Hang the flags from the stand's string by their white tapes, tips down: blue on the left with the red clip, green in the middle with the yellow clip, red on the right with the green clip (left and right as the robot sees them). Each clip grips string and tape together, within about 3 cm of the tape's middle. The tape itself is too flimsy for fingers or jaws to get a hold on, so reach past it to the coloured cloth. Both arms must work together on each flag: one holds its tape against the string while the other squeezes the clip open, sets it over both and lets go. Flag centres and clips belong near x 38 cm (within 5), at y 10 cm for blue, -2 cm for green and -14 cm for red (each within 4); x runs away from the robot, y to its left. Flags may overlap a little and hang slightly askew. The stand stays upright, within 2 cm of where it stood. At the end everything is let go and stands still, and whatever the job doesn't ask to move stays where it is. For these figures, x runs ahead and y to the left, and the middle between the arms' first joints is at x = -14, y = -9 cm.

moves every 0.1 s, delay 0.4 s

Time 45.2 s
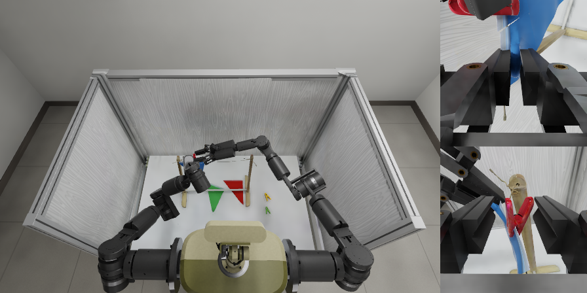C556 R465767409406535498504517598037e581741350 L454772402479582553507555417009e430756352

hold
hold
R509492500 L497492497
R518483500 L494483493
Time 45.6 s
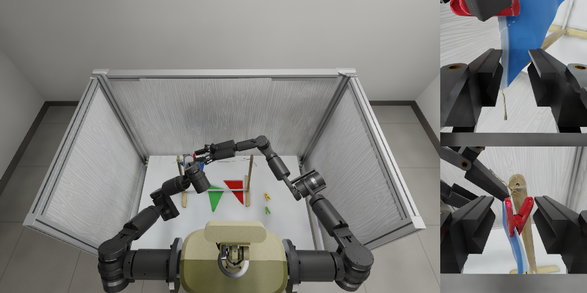C556 R465767409406535498504517598037e581742350 L454772402478582553507555417024e430755352

R521480501 L493479492
R521480500 L493478492
R513489500 L496487496e497488506
R504498501 L500497499e495494504
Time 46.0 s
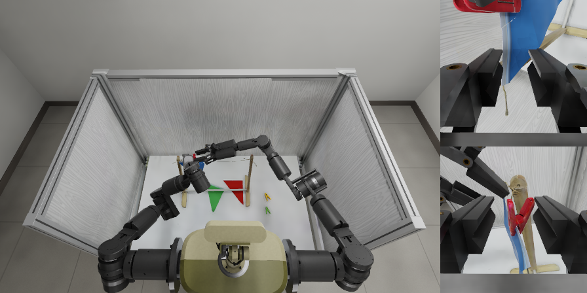C556 R469763409406535498504517599037e584742351 L453769401478582553507555417024e430753352

hold
hold
hold
hold
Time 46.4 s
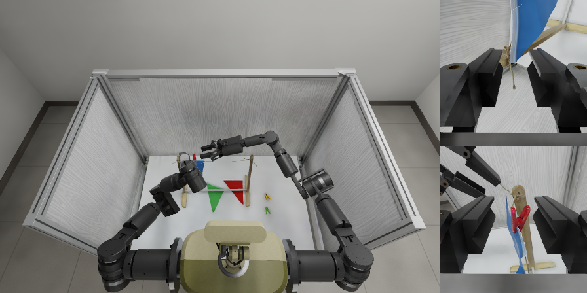C556 R474758409406535498504517599037e590743352 L451763399478582553507555417024e431750354

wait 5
L521533491492509503500e505514493
L560596465476524508500e514538479
L566609449472526507500e516541475
L533557467485513503500e508521486
L506512492496503501500
hold
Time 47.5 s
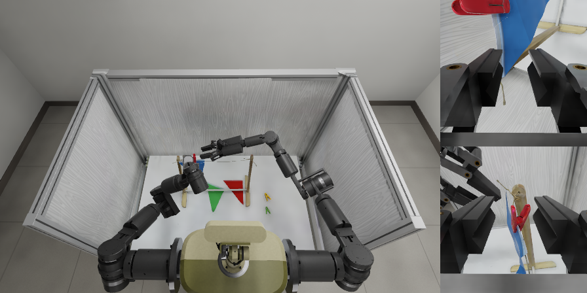C556 R474758409406535498504517598037e589743352 L462781393481588543490542410024e432754352

hold
hold
hold
L502502501e500501499
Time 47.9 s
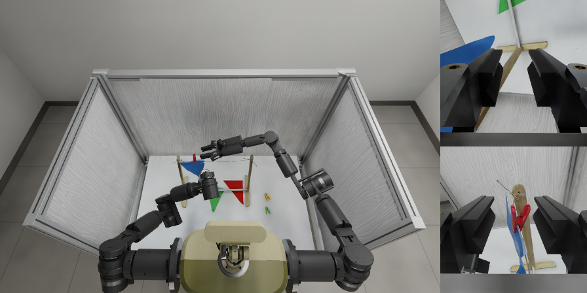C556 R474758409406535498504517598037e589743352 L471796385483593533478529407024e435762347

L506509503499500498500e499504498
L512519507498501497500e497507497
L517529510498502496500e497509495
L520537513498503495500e496512493
L521544515497503495500e495514492
L521550516497503495500e496515491
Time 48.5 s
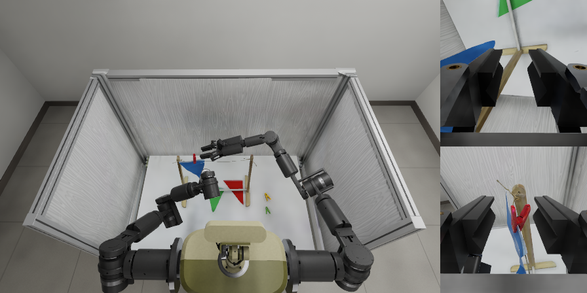C556 R474758409406535498504517599037e589743352 L474800386485594531478528406024e434763346

L520555517498504494500e495516489
L518559517499504494500e494517488
L514562516499504495500e494517488
L511564514499505496500e495516487
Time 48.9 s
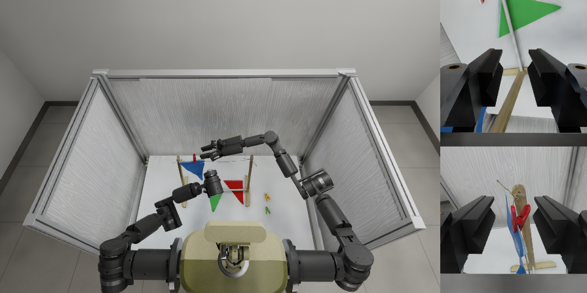C556 R474758409406535498504517599037e589743352 L483818392494596528475526407024e432768343

L507563511500505496500e494516486
L503561507501505496500e493516486
L499557504501506497500e493515487
L498551501501505498500e495512488
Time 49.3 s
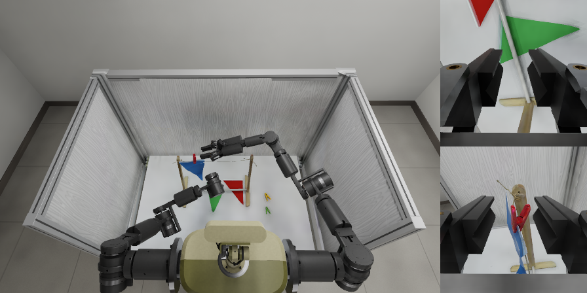C556 R474758409406535498504517598037e589743352 L490843400503596527471526408024e430775338

L497544499501504498500e496510489
L496536497501504498500e496509491
L496527497501503499500e497506493
L498516498e500503496
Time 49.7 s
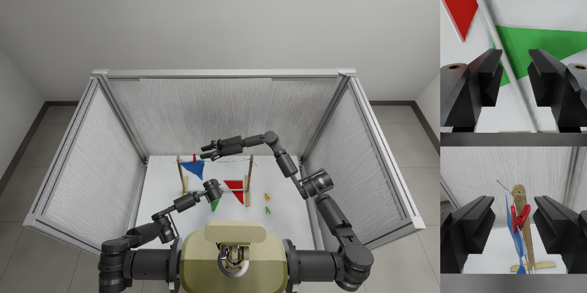C556 R474758409406535498504517598037e589743352 L491867402510596528465529411024e428781333

L500506499e501501499
hold
hold
hold
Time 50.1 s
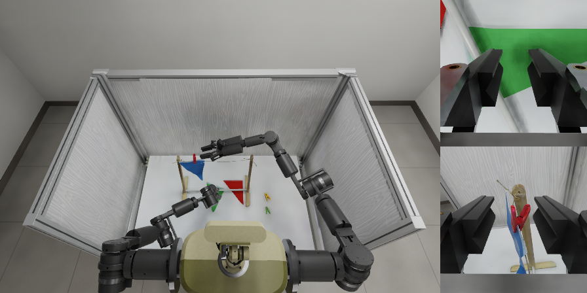C556 R474758409406535498504517598037e589743352 L489879401512595528462531413024e426784330

hold
R500500500500500500508 L500501500
R500500500500500500508 L500502500
R500500499500500500507 L500502500
L500502500
L500502500
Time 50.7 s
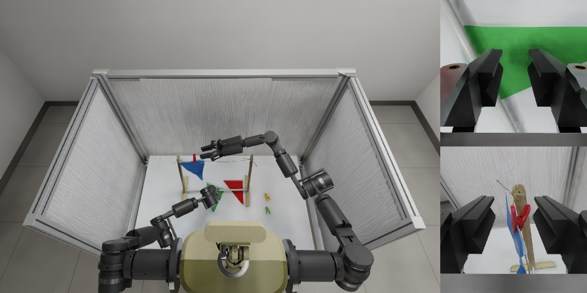C556 R474758409406535498504517598038e589743352 L489879401512595528461531413024e426784330

L500502500
L500503501e505503495
L500503500e505503495
L501503499
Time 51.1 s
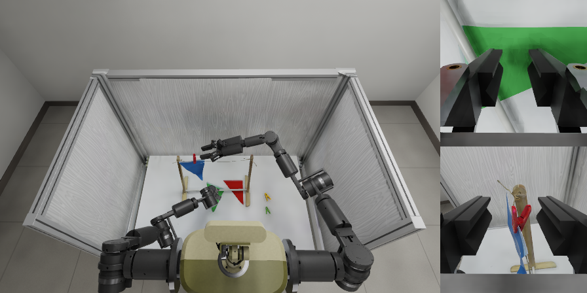C556 R474758408406535498504517599044e589743352 L489880401512595528461531413024e427784330

L500502500
L500502500
L500503500
L500503500
